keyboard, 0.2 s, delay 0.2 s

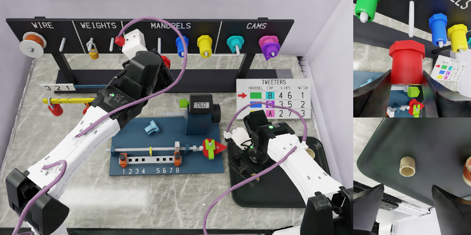R 283 875 255, 0 100 -1, 70 0 71, 85. L -32 657 482, 15 46 87, 87 -48 10, 50. Camera 951, 2 89 46, 100 -3 0

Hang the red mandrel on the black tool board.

L> d1 s1 x42
